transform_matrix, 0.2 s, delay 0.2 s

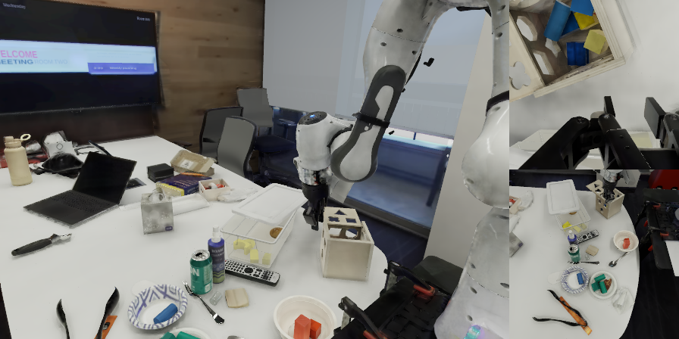R 452 -113 196, 6 -28 -96, -29 92 -28, 35. Camera -38 571 649, 71 -62 -33, -65 -76 2
matrix: -0.956 -0.289 0.056 0.452 -0.293 0.916 -0.276 -0.113 0.028 -0.280 -0.960 0.196; gripper: 0.035

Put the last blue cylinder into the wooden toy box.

matrix: -0.640 -0.767 0.035 0.472 -0.758 0.624 -0.191 0.003 0.125 -0.149 -0.981 0.197; gripper: 0.036
